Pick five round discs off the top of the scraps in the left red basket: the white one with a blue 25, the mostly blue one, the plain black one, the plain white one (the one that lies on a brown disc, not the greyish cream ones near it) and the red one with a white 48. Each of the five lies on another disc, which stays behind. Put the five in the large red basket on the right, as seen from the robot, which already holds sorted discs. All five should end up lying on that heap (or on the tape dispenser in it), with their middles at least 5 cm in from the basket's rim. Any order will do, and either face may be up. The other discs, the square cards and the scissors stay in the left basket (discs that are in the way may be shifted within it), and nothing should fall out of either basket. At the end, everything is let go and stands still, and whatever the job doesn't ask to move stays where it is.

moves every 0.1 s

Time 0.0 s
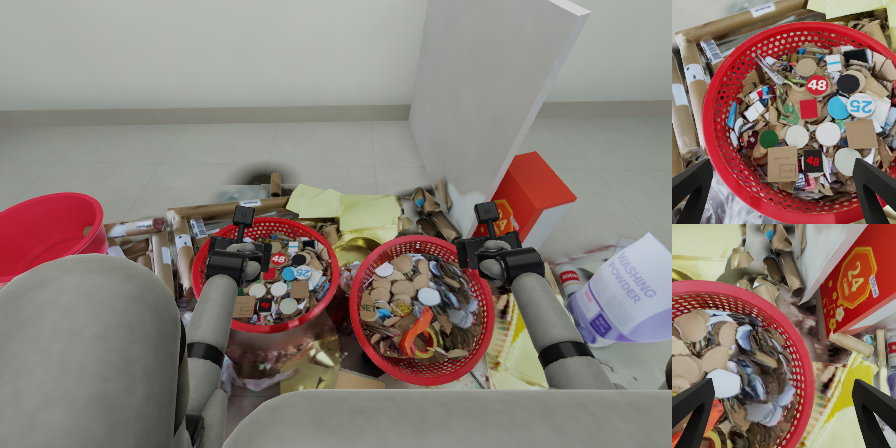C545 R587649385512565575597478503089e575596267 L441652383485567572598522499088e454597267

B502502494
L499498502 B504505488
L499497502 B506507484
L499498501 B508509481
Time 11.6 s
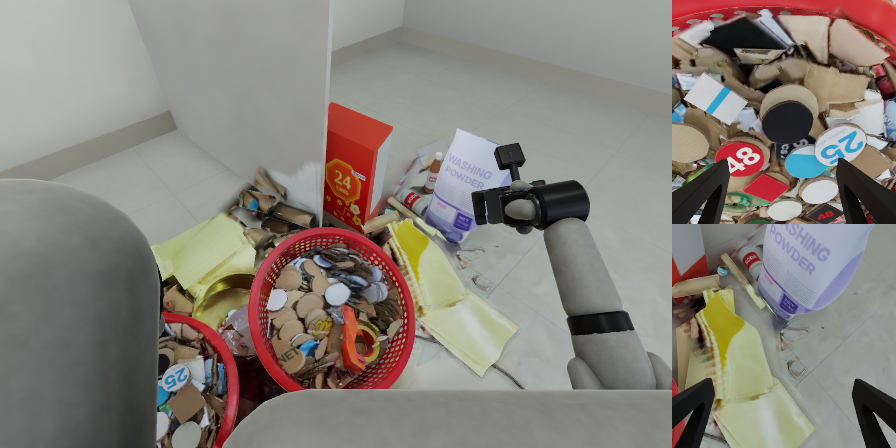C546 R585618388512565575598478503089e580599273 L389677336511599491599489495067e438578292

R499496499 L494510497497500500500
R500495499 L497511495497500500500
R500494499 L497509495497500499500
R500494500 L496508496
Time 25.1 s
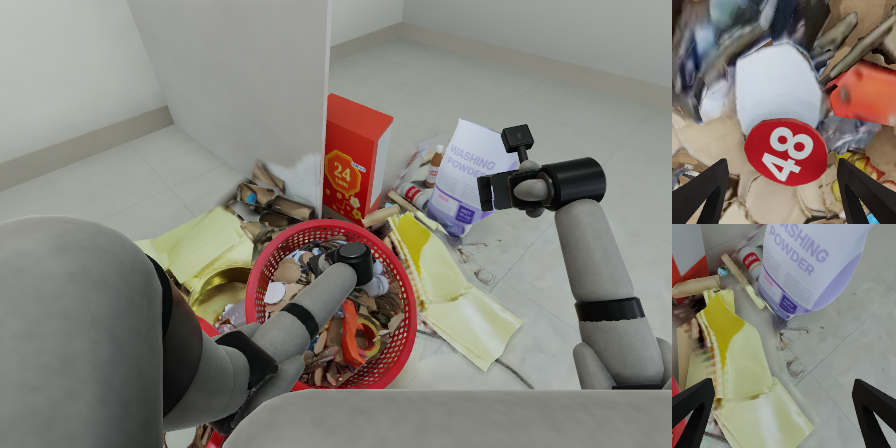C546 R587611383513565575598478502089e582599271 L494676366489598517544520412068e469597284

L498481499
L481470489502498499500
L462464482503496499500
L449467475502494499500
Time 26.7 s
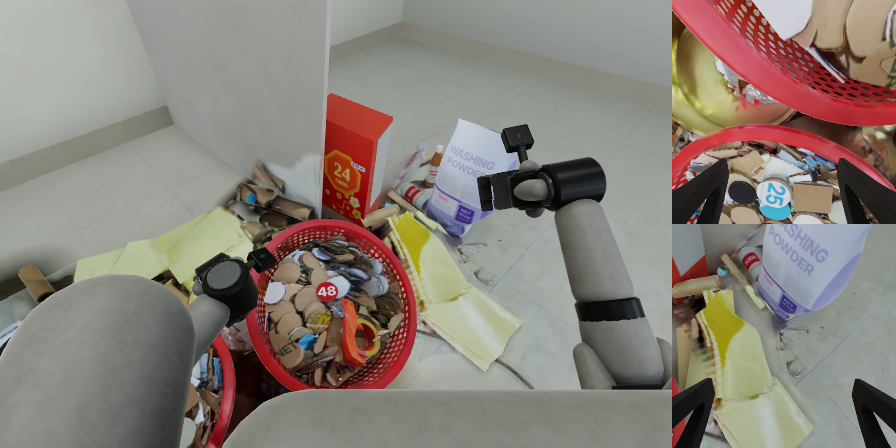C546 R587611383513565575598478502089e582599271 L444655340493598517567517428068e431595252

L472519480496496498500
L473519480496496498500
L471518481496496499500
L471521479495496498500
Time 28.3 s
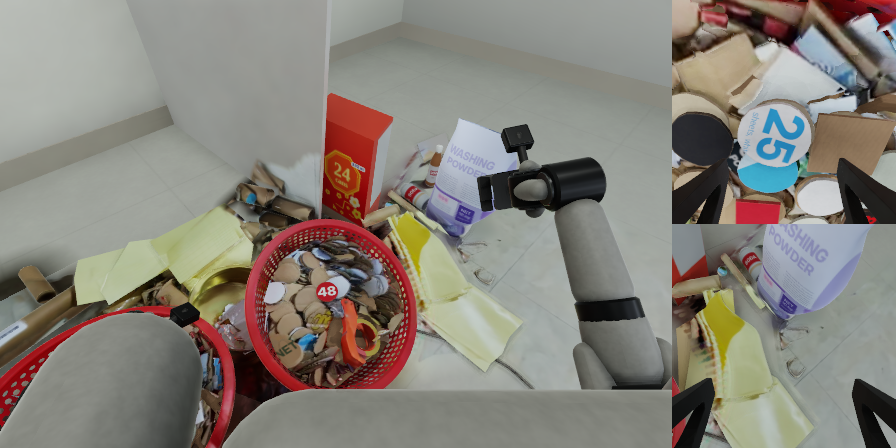C546 R587611383513565575598478502089e582599271 L409679319501600500578499437068e432598239

L498507501
L499509501
L500509502
L501508502
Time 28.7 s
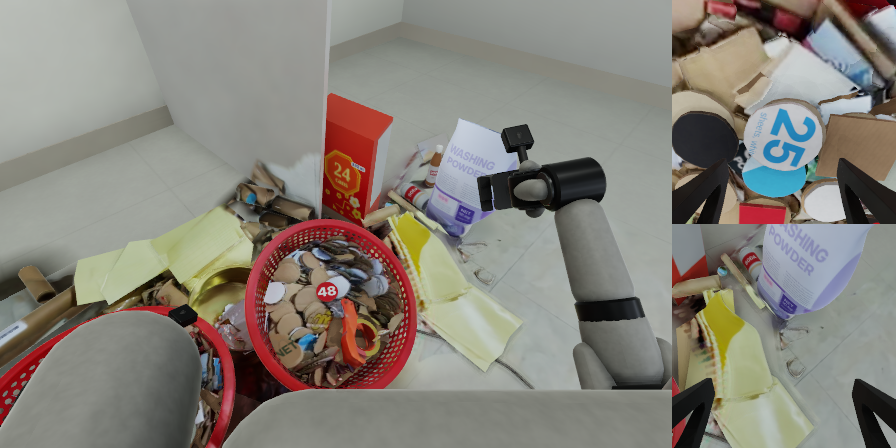C546 R587611383513565575598478502089e582599271 L407681319500600501579500438068e433599240

L503506501
L504504500
L502503501
L502503501
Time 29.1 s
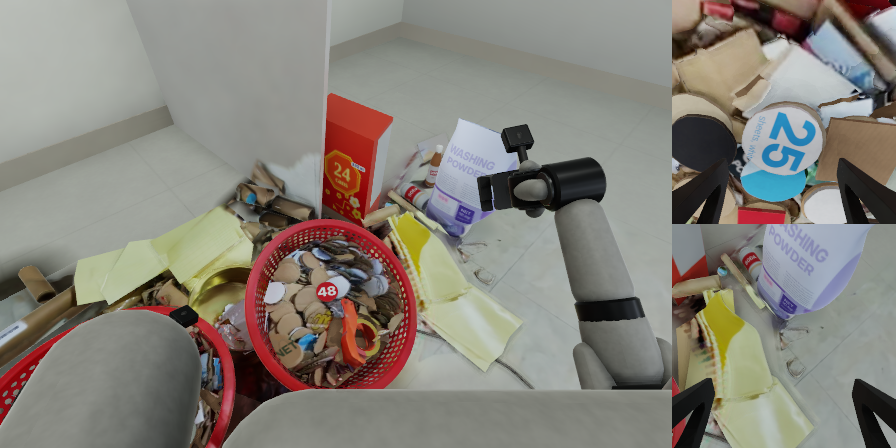C546 R587611383513565575598478502089e582599271 L408682319500600501579500438068e433599240

L502503501
L503502500
L502502500
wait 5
L500505500
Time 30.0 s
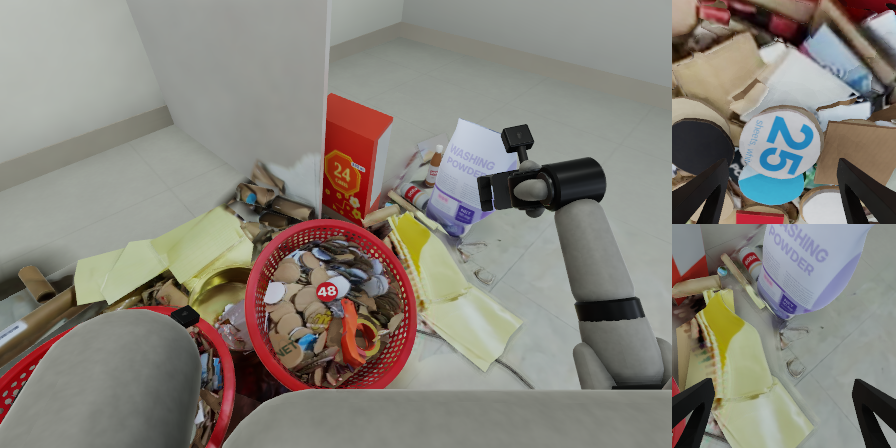C546 R587611383513565575598478502089e582599271 L408683319501600501578500438068e433599241

L500508501
L500509501
L499507502
L499506502
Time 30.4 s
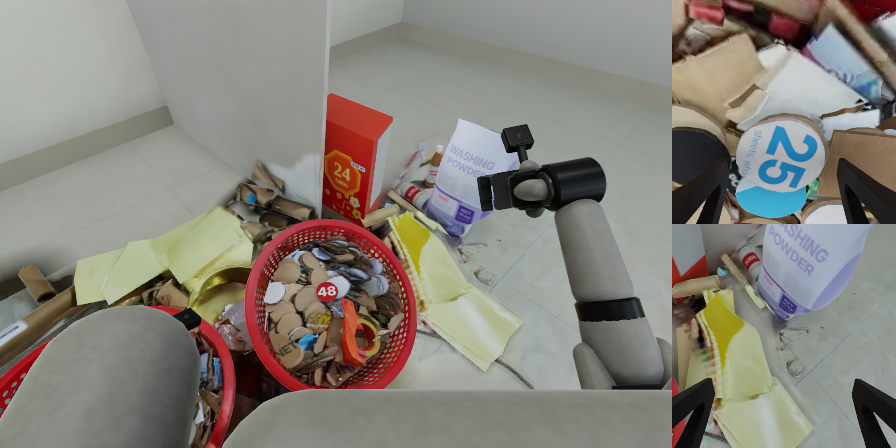C546 R587611383513565575598478502089e582599271 L408686320501600501578500438068e434600242

L500507502
L500505501
L500502501
hold
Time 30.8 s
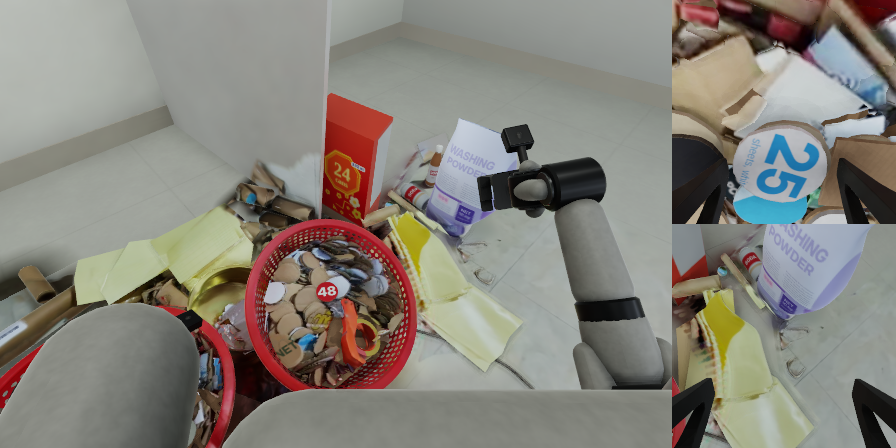C546 R587611383513565575598478502089e582599271 L408687320501600501578499438068e435600243

hold
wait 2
L499500501499500500482
L499501500499500500482
L499500500500500500489
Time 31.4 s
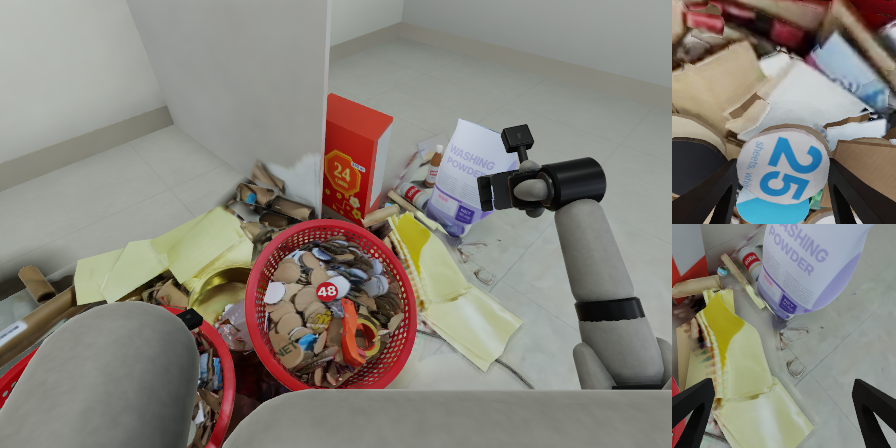C546 R587611383513565575598478502089e582599271 L408687320501600501578499438055e435600243

L499501498500500500495
L499501499499500500495
L499501499499500500495
L499495499500500501505
L500491499
L500481500
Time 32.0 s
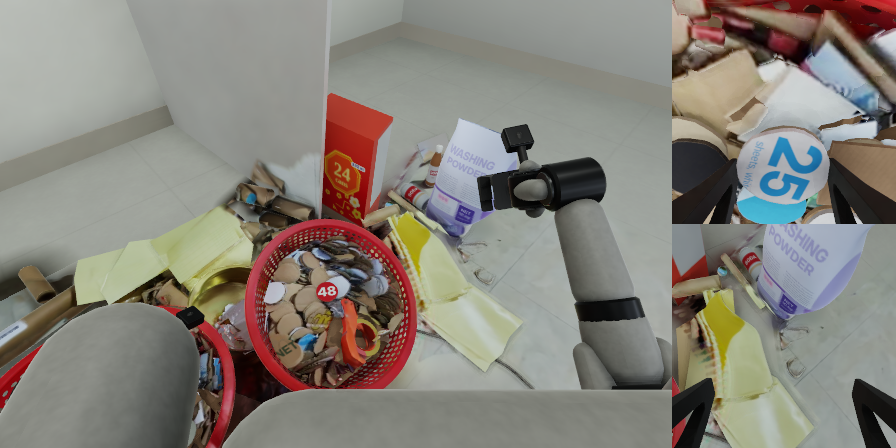C546 R587611383513565575598478502089e582599271 L410685321502600501578499437056e434599243

L497476497
L495483498
L497495498
L499501496
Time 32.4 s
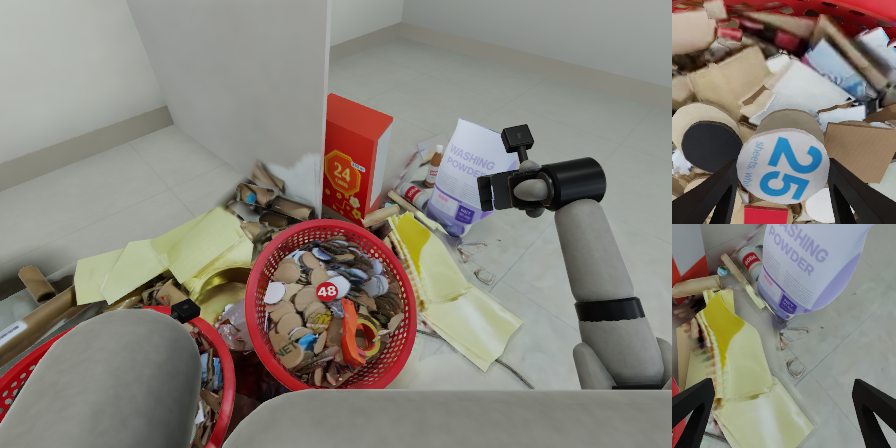C546 R587611383513565575598478502089e582599271 L409679322501600502578501437056e432598241

L499501497
L499501497
L499501498
L499501498
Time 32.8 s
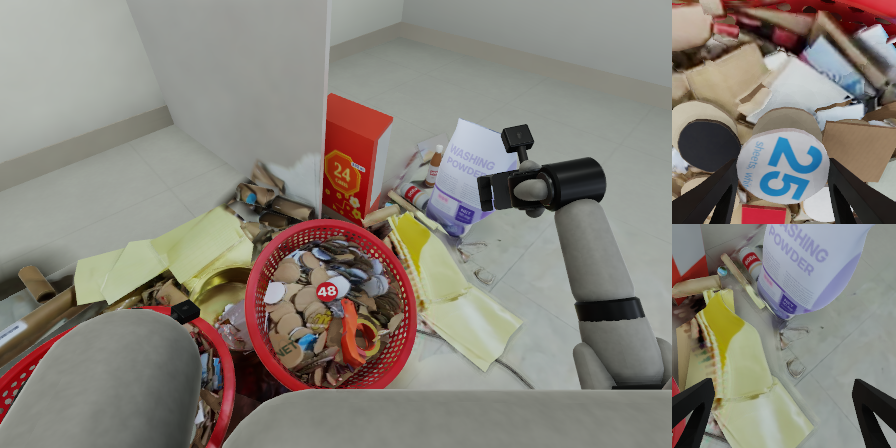C546 R587611383513565575598478502089e582599271 L409679321501600501578500437056e432598241

hold
hold
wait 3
L513491506502501501500
L527481512504503502500
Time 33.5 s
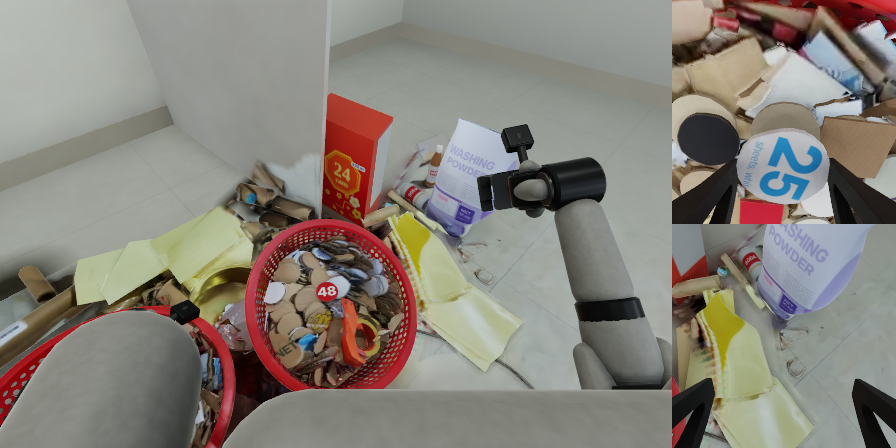C546 R587611383513565575598478502089e582599271 L410677321499600502578502438056e432598240

L542471521506506503500
L549470521506507504500
L550468521506509504500
L548467522506510504500
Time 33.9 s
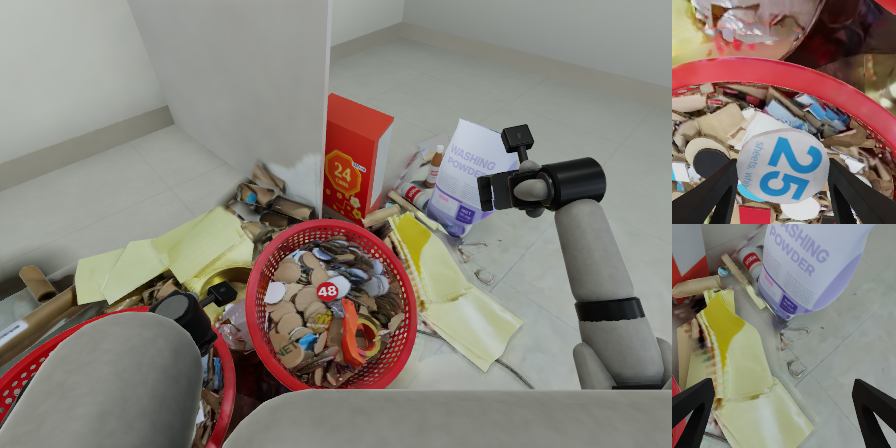C546 R587611383513565575598478502089e582599271 L430666328495599510571510431056e431597240

L539470523506508503500
L532476520505507503500
L529481517504506503500
L533486517503507502500
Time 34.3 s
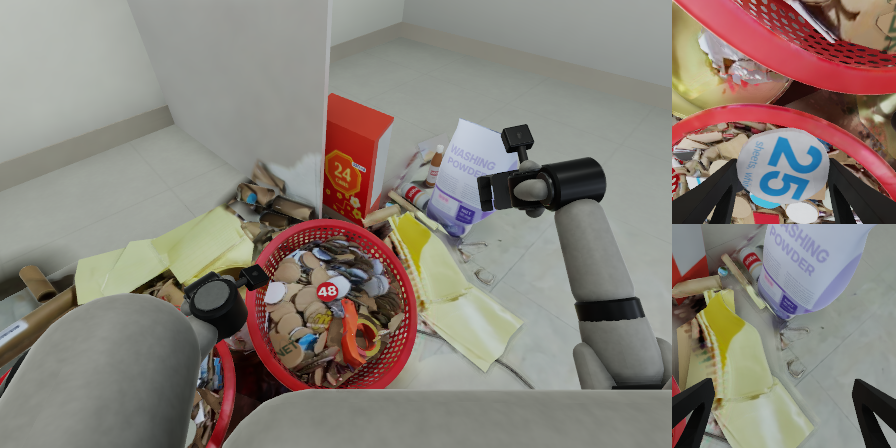C546 R587611383513565575598478502089e582599271 L443657334492598515564517425056e430595247

L533489520503506501500
L533491520503506501500
L534498519502506501500
L536503518502506501500
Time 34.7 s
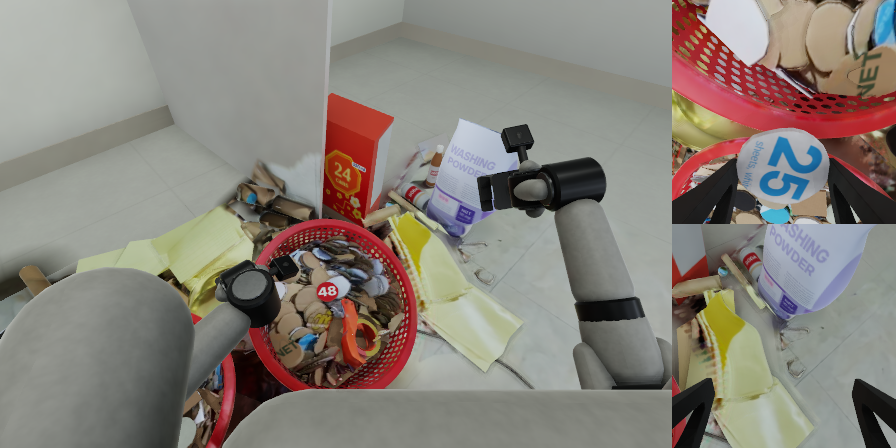C546 R587611383513565575598478502089e582599271 L456656340491598518557520420056e432595255

L535504519502505501500e521510520
L535507519501505501500
L536512518500505501500
L536514517500506501500
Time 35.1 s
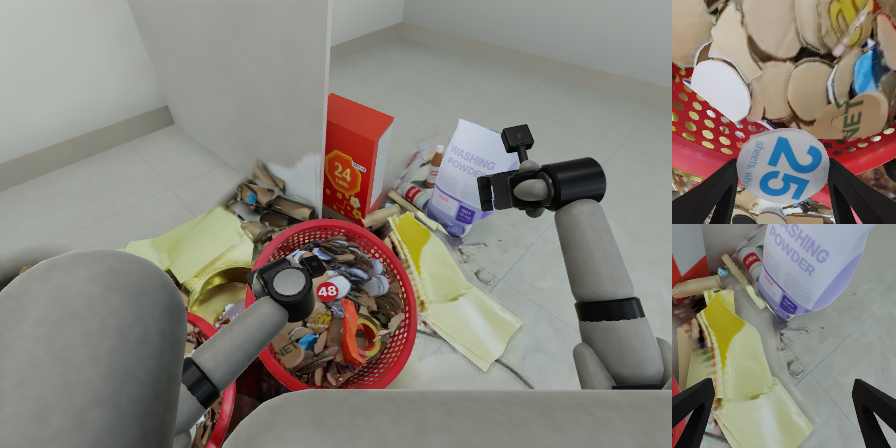C546 R587611383513565575598478502089e582599271 L468660345490598518552520417056e441598263

L536514518501506500500
L534515519501505501500
L532515517500505501500
L525508513500504500500
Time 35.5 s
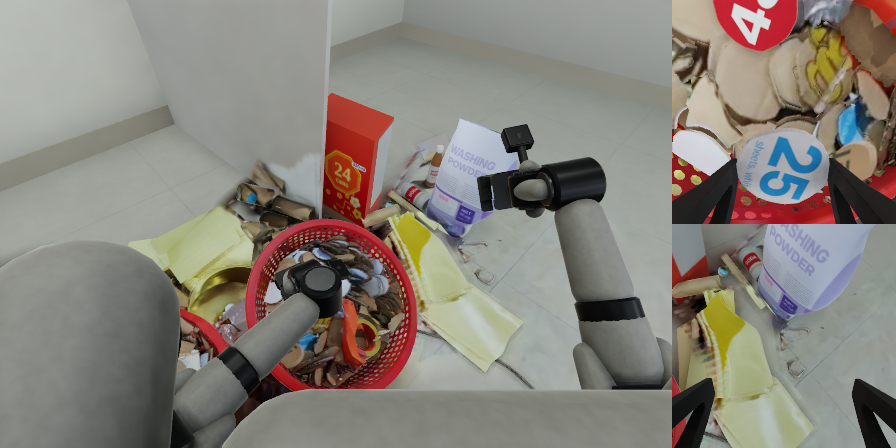C546 R587611383513565575598478502089e582599271 L479667349489598516547519414056e450601268

L517507512501503500500e519506505
L513511510501503501500e518507503
L513513507
L511512504
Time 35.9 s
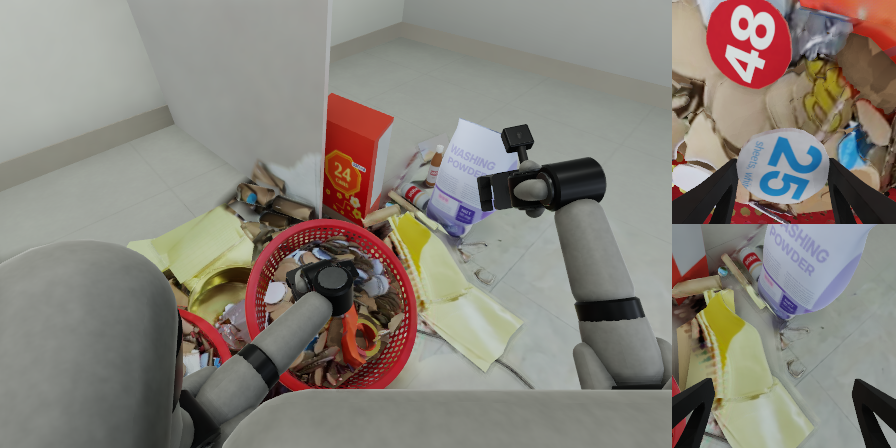C546 R587611383513565575598478502089e582599271 L483671352488598516545520413056e456602270

L509508505
L507507504
L505507503
L504508502
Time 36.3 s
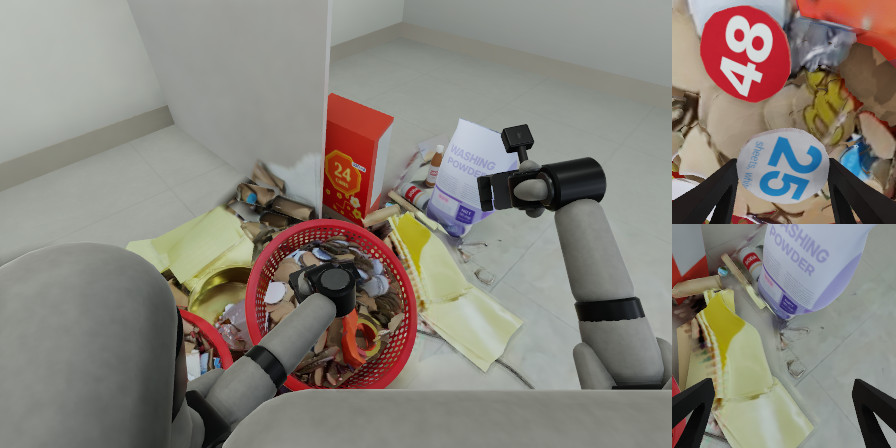C546 R587611383513565575598478502089e582599271 L484673353488598517545521413056e459603270

L504508502
L504508502
L505505502
L505502502
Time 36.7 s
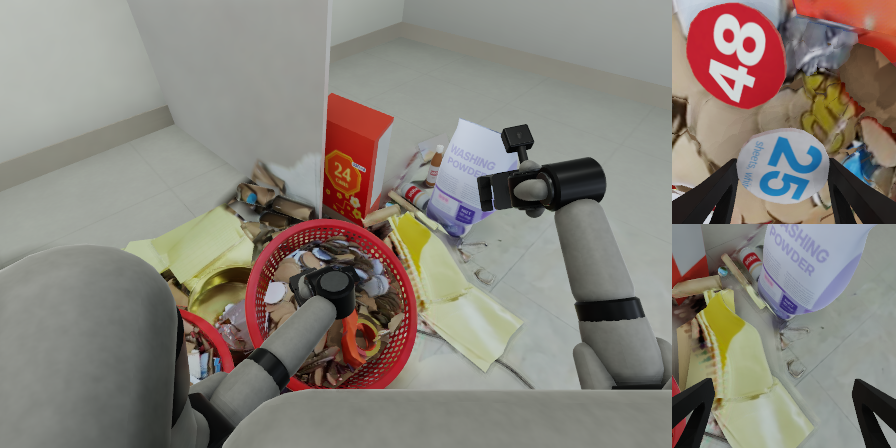C546 R587611383513565575598478502089e582599271 L484676352488598517545521413056e460603269

L505500503
L504500503
L504500503
L504500503
L503500502
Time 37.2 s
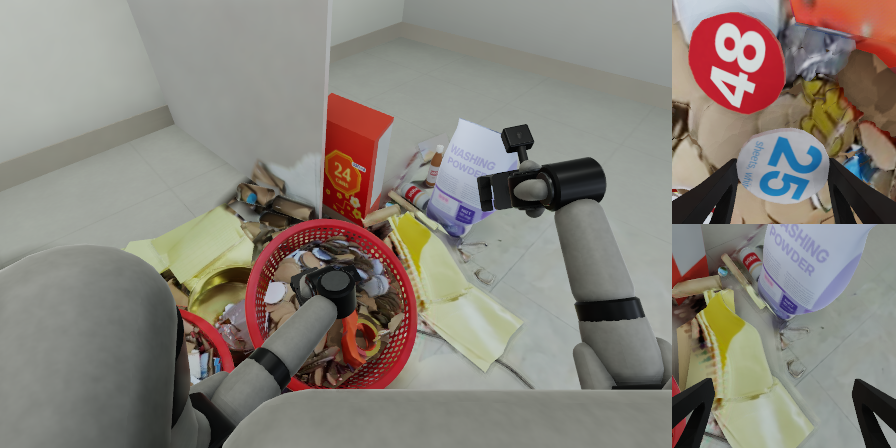C546 R587611383513565575598478502089e582599271 L485676353489598517544521413056e460603269

L502501501
hold
hold
hold
hold
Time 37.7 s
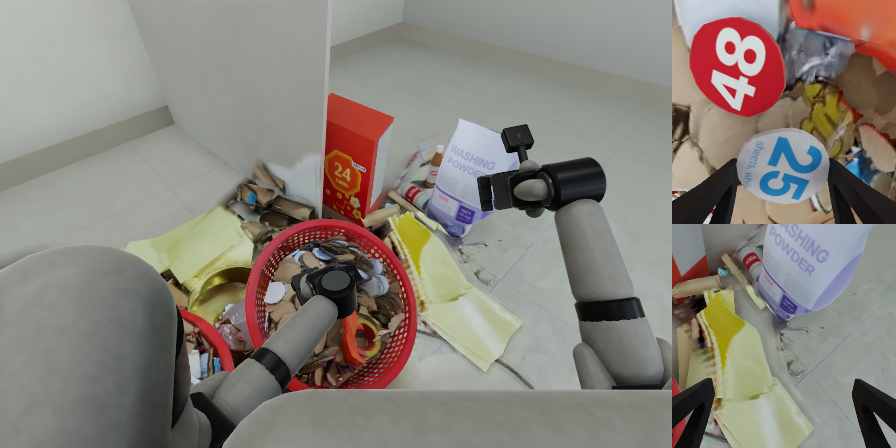C546 R587611383513565575598478502089e582599271 L485676353489598518544521413056e460604269

L500501500499501500514
L500501500499501500510
L500501500500500500507
hold
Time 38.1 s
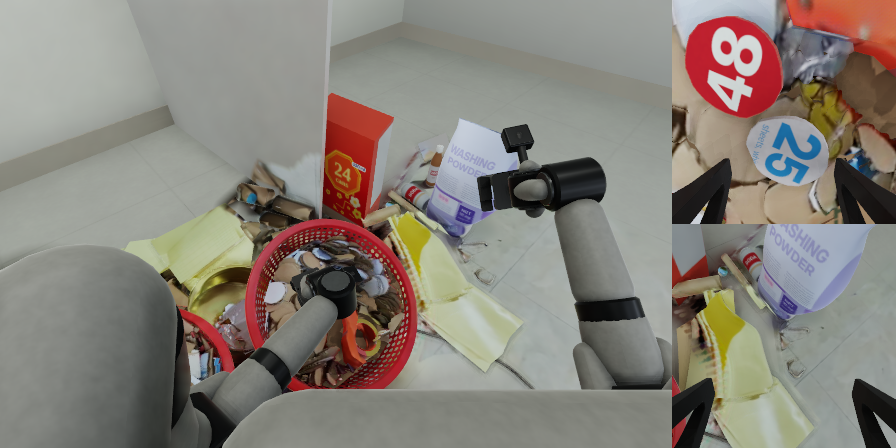C546 R587611383513565575598478502089e582599271 L485677353489598517544520412065e460603269

hold
hold
L499490500
L497480499
L479468495502498500500
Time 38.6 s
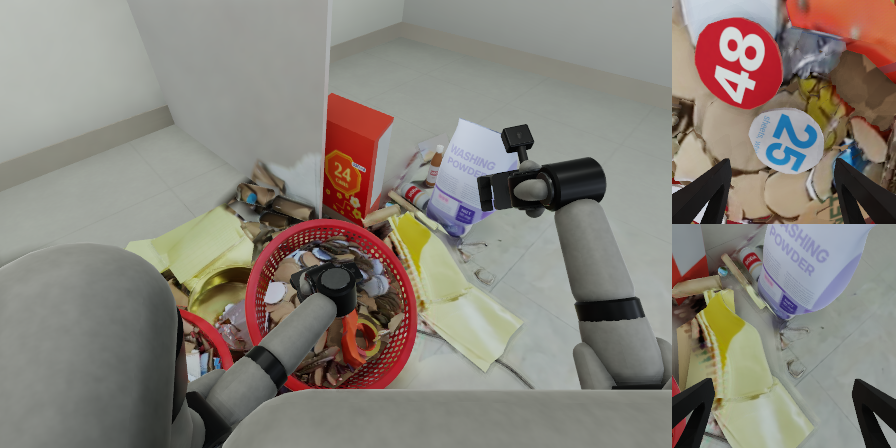C546 R587611383513565575598478502089e582599271 L485674352490598517545519413065e459603270

L461461492504496500500
L448462487503495500500
L447465484501494499500
L447467482500493499500
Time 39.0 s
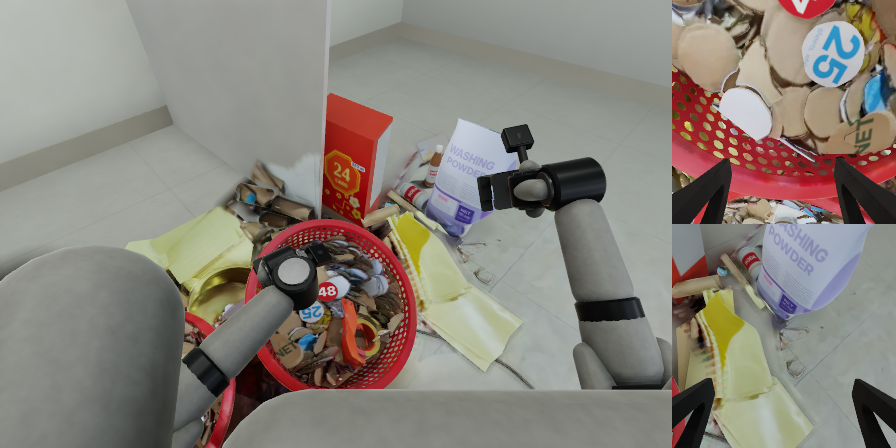C546 R587611383513565575598478502089e582599271 L467654350492597522551523417065e441598263

L450467481500493499500
L455484483499494499500
L460502484498494499500
L471513484497496499500
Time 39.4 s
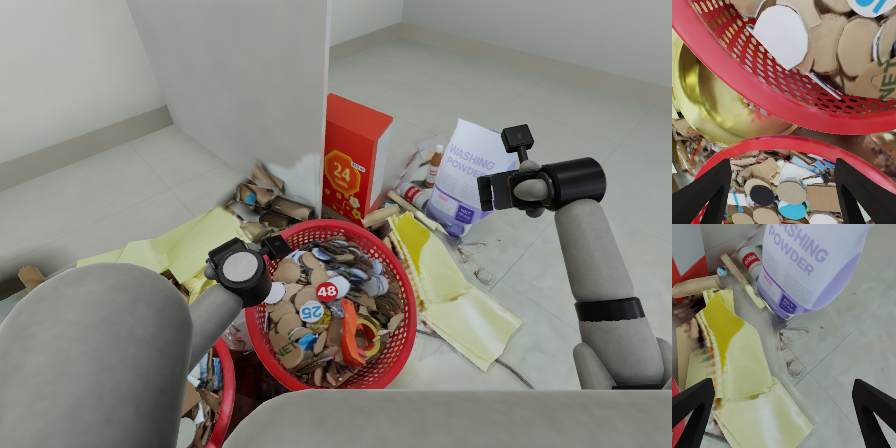C546 R587611383513565575598478502089e582599271 L450648345492598520559521422065e431594256

L473516485497496499500
L471515489499496499500
L469518489498496500500
L471521487497496499500
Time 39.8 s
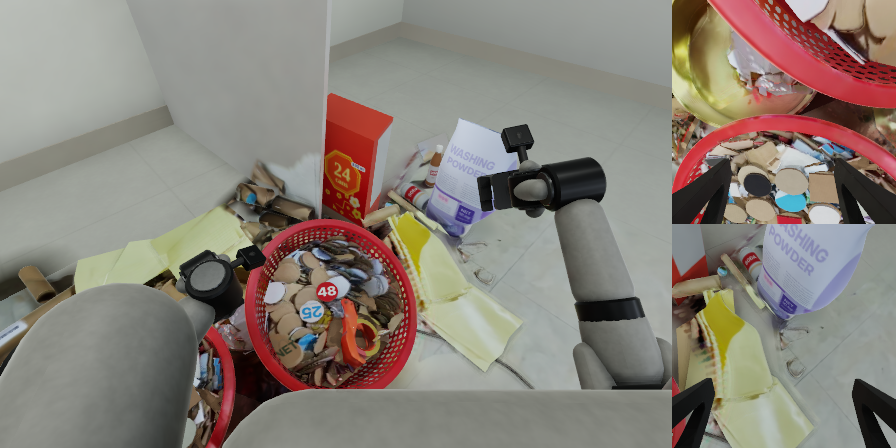C546 R587611383513565575598478502089e582599271 L438653341493598518564519425065e431596249

L469521487497495498500
L468519489497495499500
L472521488497496498500e500502493
L471520489497495498500
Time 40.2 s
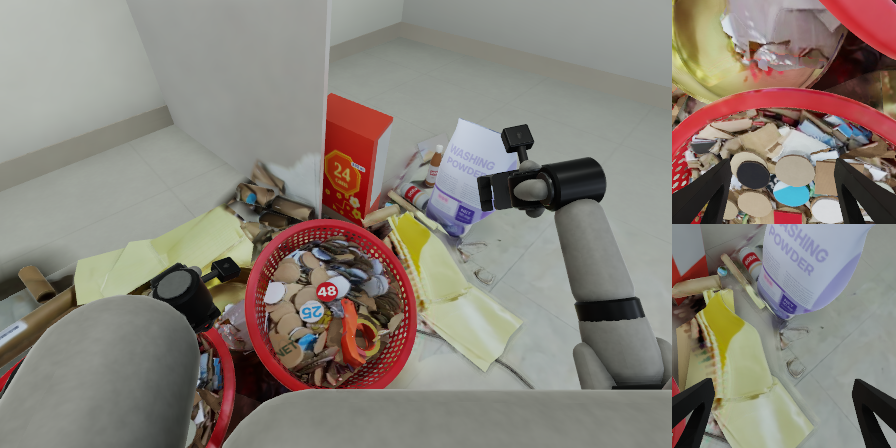C546 R587611383513565575598478502089e582599271 L428659338494599514568514428065e431597246

L468518489497495499500
L469518490496496499500
L470519490496496498500
L471518490497496498500
